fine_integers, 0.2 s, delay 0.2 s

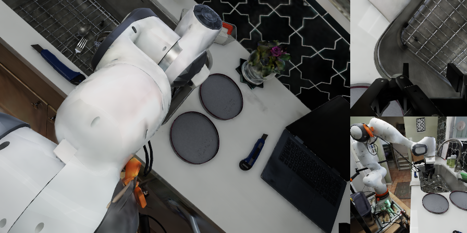R 310 351 80, 1 -3 -100, 9 100 -3, 56. Camera 1 0 856, 40 29 -87, 92 -12 38
30954,35064,7958,1399,31311,-493,5641

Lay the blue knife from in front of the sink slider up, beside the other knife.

23190,37551,7558,4280,31149,-55,5631
